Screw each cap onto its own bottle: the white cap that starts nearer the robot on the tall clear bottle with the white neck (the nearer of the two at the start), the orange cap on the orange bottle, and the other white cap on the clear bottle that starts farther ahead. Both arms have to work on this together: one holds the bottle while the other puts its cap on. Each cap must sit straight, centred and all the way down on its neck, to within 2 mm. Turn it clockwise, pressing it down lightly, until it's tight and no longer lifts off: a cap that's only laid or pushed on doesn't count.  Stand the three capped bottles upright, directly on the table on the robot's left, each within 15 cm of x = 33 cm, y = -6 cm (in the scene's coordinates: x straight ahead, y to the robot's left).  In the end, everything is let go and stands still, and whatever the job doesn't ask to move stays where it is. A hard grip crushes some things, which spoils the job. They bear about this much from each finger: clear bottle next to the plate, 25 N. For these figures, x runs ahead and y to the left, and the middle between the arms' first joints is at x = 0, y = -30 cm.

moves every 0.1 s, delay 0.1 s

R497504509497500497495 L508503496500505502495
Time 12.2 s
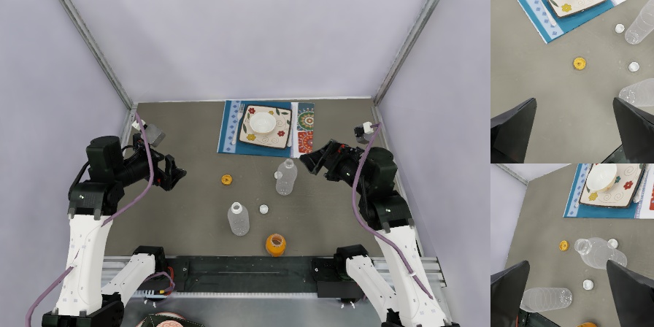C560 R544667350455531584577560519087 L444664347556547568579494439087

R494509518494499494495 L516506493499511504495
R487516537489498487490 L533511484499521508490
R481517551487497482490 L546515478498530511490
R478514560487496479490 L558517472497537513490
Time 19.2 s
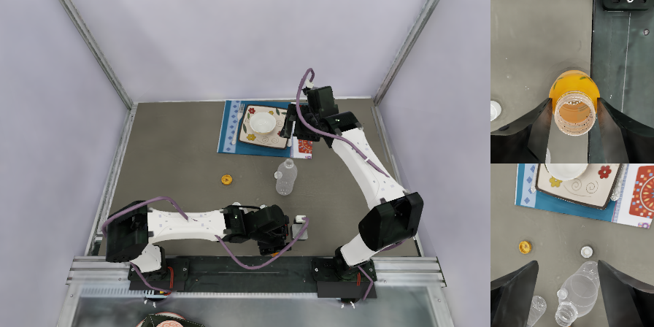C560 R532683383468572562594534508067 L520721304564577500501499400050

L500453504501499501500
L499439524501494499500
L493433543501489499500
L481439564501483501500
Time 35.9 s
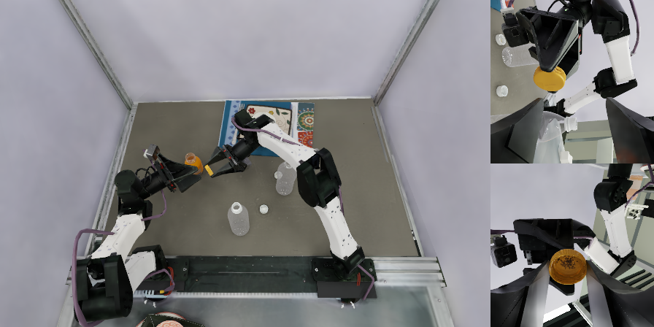C560 R465693354422544455555512417039 L456683351583498556506401488071

R503468493497499507500
R503468493497499507500
R503468493497499507500
R503468493497499507500
R503471493498499506500
R502478495498499505500
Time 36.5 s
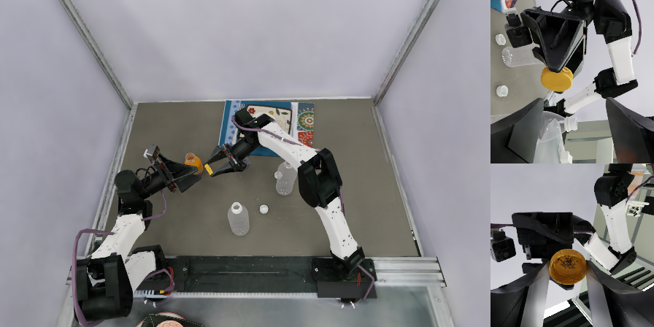C560 R465689353421541454555513417039 L456683351583498556506401488071

R501488497498499502500
R500497499
hold
hold
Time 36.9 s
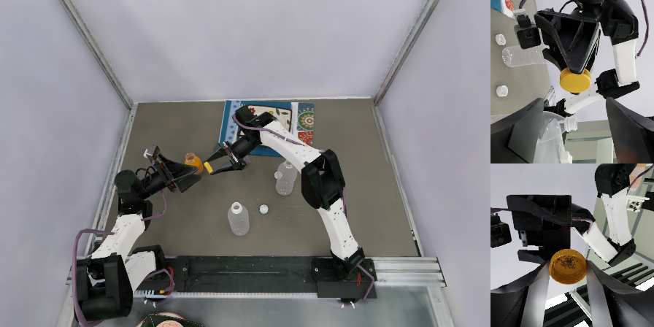C560 R466685352420539454555514418039 L456683351583498556506401488071

hold
hold
hold
R499503501
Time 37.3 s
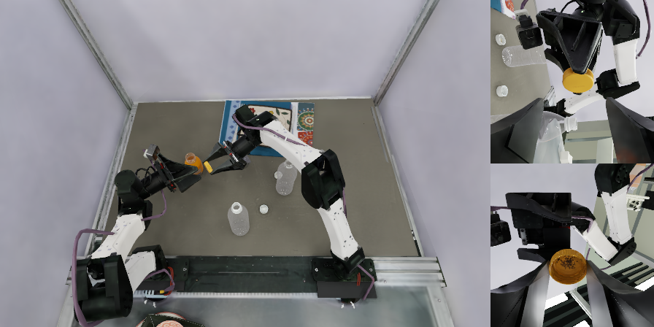C560 R466684352420538454555515418039 L456683351583498556506401488071

R499506501
R499507501
R499507501
R499507501 L505498502
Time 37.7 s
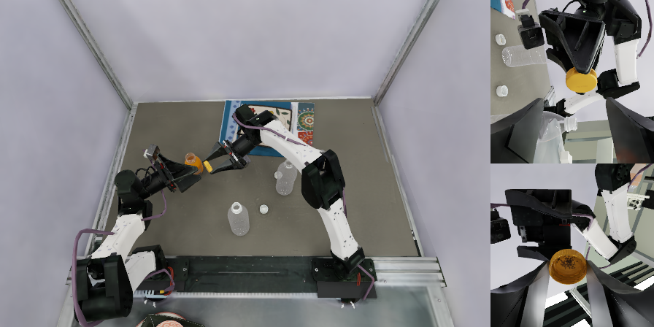C560 R466683352420538453555514418039 L456683351583498556506401488071

R499507501 L509496504
R499507501 L514495507
R499507501 L517494511
R499507501 L515493516500497500500
R499507501 L513492518501496500500
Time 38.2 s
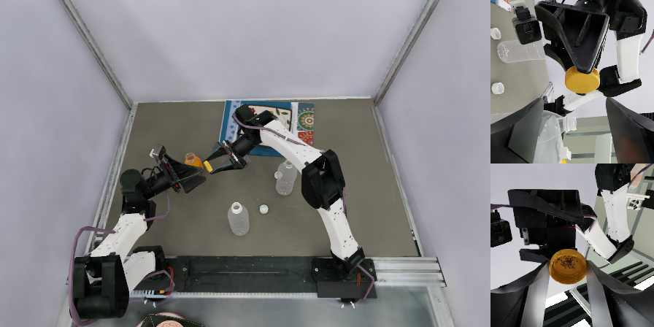C560 R466683352420538453555514418039 L461684350585499552505401489071

R499507501 L509491518502495500500
R499507501 L506492515502496500500
R499507501 L503491513503496500500
R499507501 L501489510504497500500
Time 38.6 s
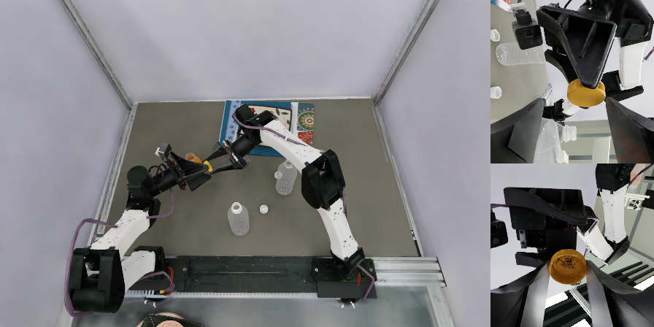C560 R466683352420538453555514418039 L464684352585500553505400492071

R499506501 L500488509504497500500
R500505501 L500488507505498500500
R500504501 L500488507505498500500
R500504501 L501488507505498500500
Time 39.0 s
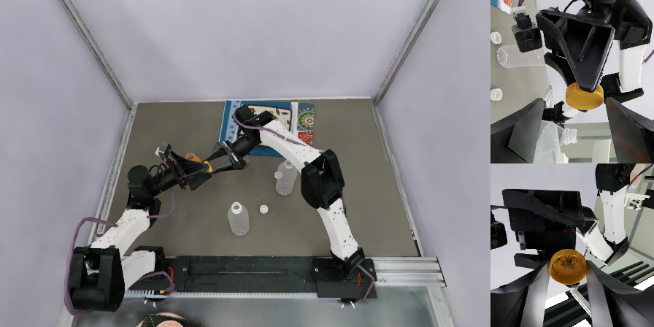C560 R466684352420538453555514418039 L464685353584500554505400492071

R500504501 L501489507504498500500
R500504501 L501489506504498500500
R500504501 L501489506504499500500
R500503501 L501489506504499500500
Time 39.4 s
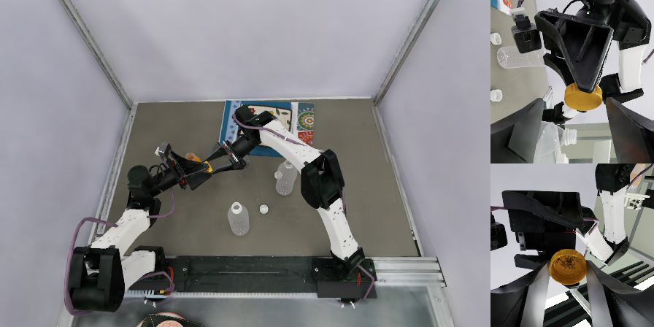C560 R466684352420538453555513418039 L464684353584500555506401492071

L501489506504499500500
L501489506504499500500
L501489506504499500500
L501489506504499500500
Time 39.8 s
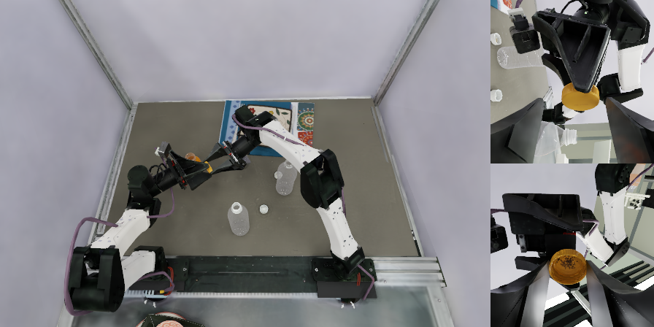C560 R465685352421538453555513418039 L464684353584500555506401492071

L500490505504499500500
L500494503
L500498502
hold
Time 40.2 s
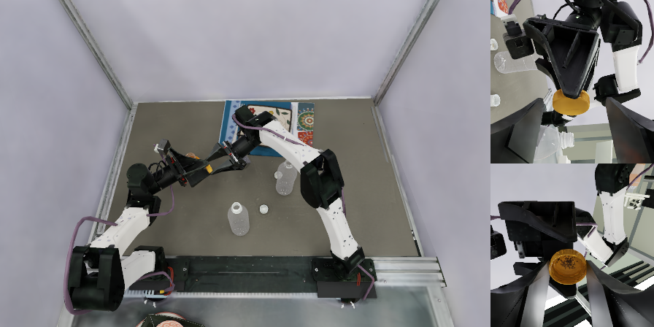C560 R465685352421538453555513418039 L465682354583498555505401488071

hold
hold
hold
L500500500500500501494
L500500500500500501494
